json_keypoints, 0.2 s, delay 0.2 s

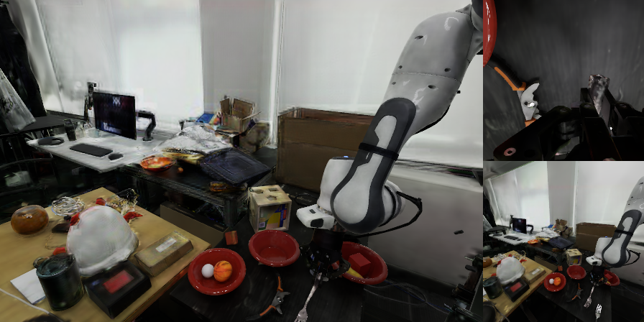R 469 100 84, -5 19 -98, -98 -20 1, 14. Camera 252 576 620, 70 -61 -37, -66 -75 1
{"arm": {"points": [474.2, 76.9, 202.0, 485.1, 103.4, 84.3, 452.2, 96.8, 84.6]}}

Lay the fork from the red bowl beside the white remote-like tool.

{"arm": {"points": [469.0, 78.8, 146.0, 473.1, 105.9, 28.8, 453.5, 100.8, 28.7]}}
